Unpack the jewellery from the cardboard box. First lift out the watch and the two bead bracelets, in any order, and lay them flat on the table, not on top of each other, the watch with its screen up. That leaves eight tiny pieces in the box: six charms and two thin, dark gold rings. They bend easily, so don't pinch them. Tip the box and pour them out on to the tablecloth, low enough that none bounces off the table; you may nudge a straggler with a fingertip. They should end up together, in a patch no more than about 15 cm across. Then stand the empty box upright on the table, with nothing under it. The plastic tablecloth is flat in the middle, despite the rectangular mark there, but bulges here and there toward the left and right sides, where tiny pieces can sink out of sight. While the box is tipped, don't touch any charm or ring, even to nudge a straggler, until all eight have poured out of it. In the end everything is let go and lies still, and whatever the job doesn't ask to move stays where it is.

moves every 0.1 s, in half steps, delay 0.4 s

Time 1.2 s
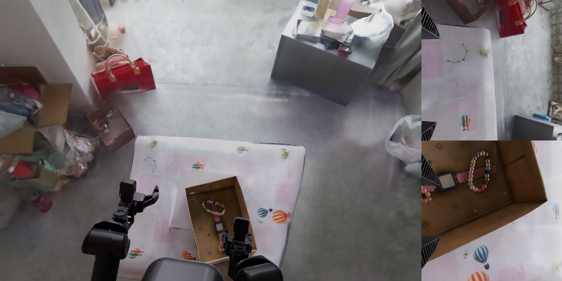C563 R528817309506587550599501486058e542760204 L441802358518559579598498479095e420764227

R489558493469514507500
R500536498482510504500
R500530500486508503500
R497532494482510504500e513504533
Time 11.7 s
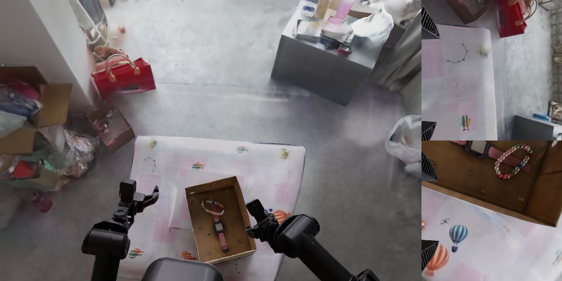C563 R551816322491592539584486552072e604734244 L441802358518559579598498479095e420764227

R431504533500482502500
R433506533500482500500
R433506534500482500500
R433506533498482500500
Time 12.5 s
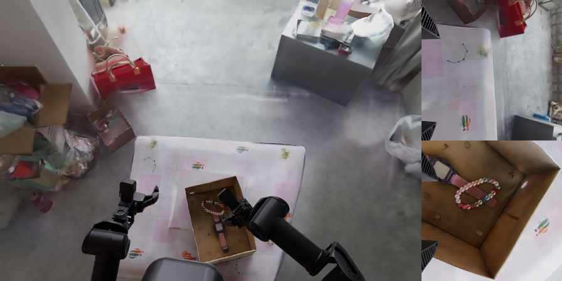C563 R524818335480591535568487572072e590739263 L441802358518559579598498479095e420764227

R464540520489476491500
R469554515485474487500
R489560509482474482500
R499538506491484487500
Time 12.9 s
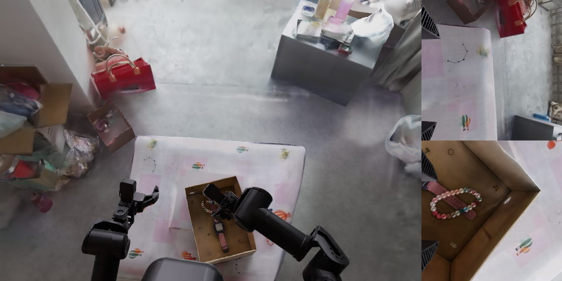C563 R514822340478593530557488581072e581738274 L441802358518559579598498479095e420764227

R503532508493488489500
R500538502489486489500
R496536502491486491500
R502524504495490492500
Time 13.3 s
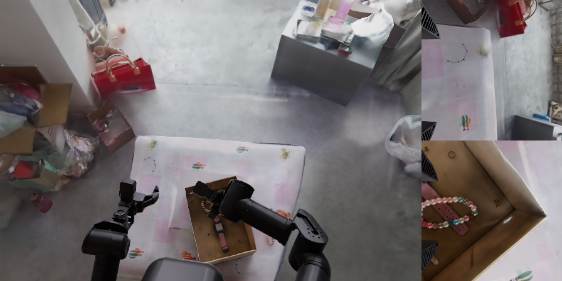C563 R508831342482597517542492590072e570734284 L441802358518559579598498479095e420764227

R504520504495492492500
R498518504495492494500
R500518502495494494500
R502516502495494494500
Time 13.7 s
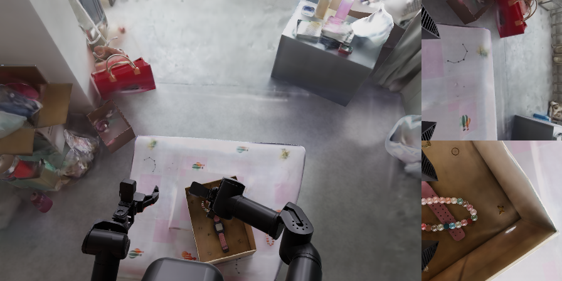C563 R508838342487599509534496594072e563733288 L441802358518559579598498479095e420764227

R500512502496494496500
R500512504498494496500
R500514504497494494500
R498510502
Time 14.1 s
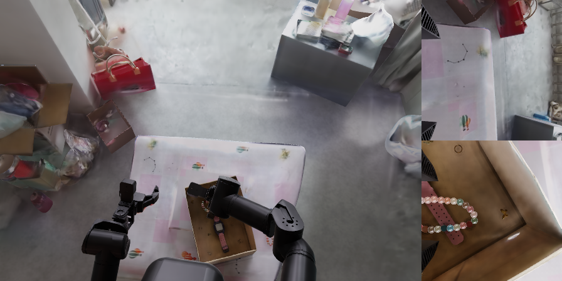C563 R508841342489599505529499596072e558732290 L441802358518559579598498479095e420764227

R500502502
R504500502
hold
hold
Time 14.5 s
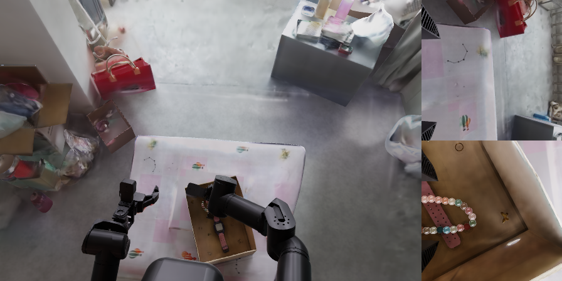C563 R507844342492600502526500597072e554732290 L441802358518559579598498479095e420764227

hold
R504510504500502500500
R504520504
R506534501500504500500
R504542500
R506528497498502500489
R504508496498502500489
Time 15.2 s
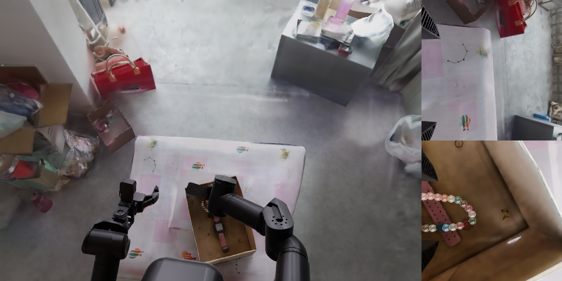C563 R508845343492600503527500596072e552733290 L441802358518559579598498479095e420764227

R500494500500502500476
R498490500500500500481
R498490502500500500471
R498490502500500500479
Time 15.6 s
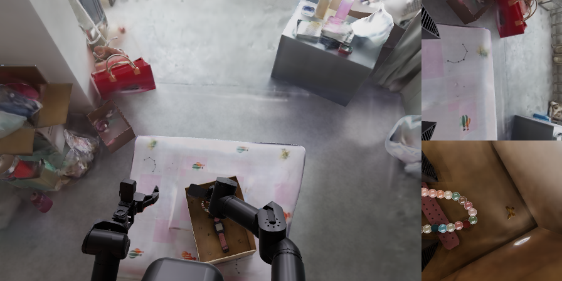C563 R509850343492600502528500596064e549735289 L441802358518559579598498479095e420764227

R498494500500500500467
R498494500500500502475
R498496500500500502473
R500496502500502500481
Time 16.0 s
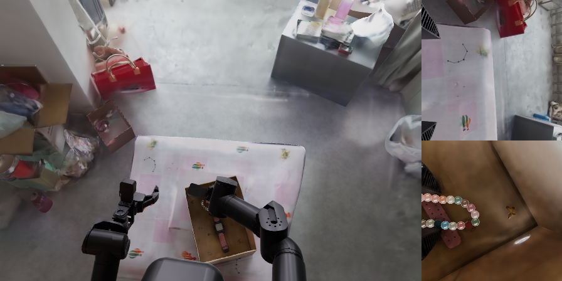C563 R510849343492600502528500596035e550735289 L441802358518559579598498479095e420764227

R496486502500500500481
R496474502500500500481e518500498
R496442502504500504490e550490499
R492418499507502509490
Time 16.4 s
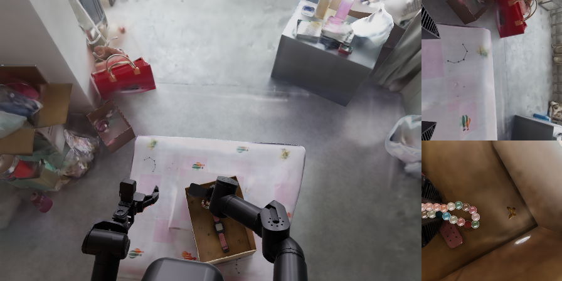C563 R510848343492600502528500596019e552734289 L441802358518559579598498479095e420764227

R490394505513500513490
R489386507515498515490
R488384503515498515490
R488386503515498513490
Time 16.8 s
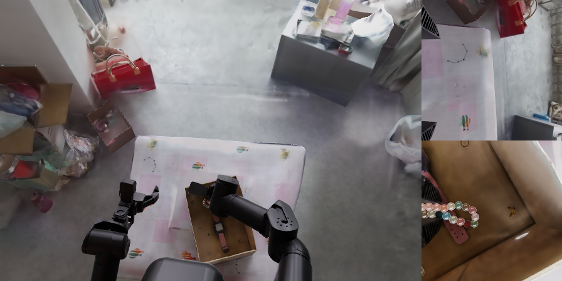C563 R511839343491600504529499596019e560732289 L441802358518559579598498479095e420764227

R490410503513498511490
R492434505509500509490
R496468500
R496486504
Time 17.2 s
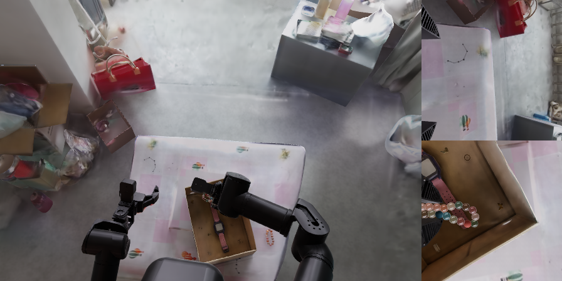C563 R510816343482597514529491595019e574727288 L441802358518559579598498479095e420764227

hold
hold
hold
R510498501502502500490
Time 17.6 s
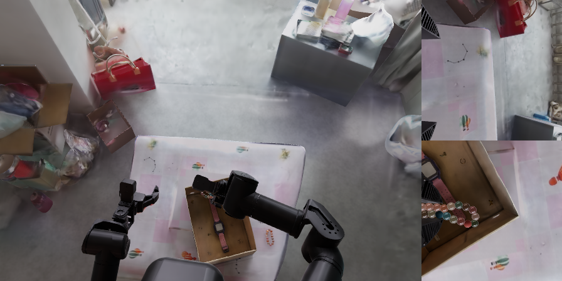C563 R509808344479596518529489595019e580724286 L441802358518559579598498479095e420764227

R520498502502504500490
R546502498502512502490
R564502498502516502490
R574502497502518502490
R568498498504518504490
R570500495504518504490
